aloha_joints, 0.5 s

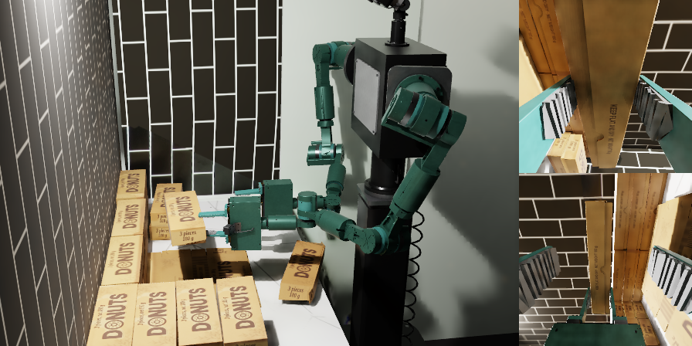R joints -90 104 38 -56 73 -71 25, 396 -57 196, 100 3 0, 0 0 -100, 80. L joints 68 101 -39 -64 -100 -60 -5, 509 89 208, 99 -11 -2, 2 0 100, 50. Camera 523 1712 954, -10 -93 -34, -99 11 0
[1.184, 1.762, -0.674, -1.114, -1.741, -1.043, -0.086, 0.62, -1.566, 1.818, 0.667, -0.976, 1.269, -1.248, 0.431, 1.00]

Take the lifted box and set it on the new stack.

[1.199, 1.785, -0.549, -1.095, -1.738, -1.093, -0.122, 0.49, -1.566, 1.818, 0.667, -0.976, 1.269, -1.248, 0.431, 1.00]
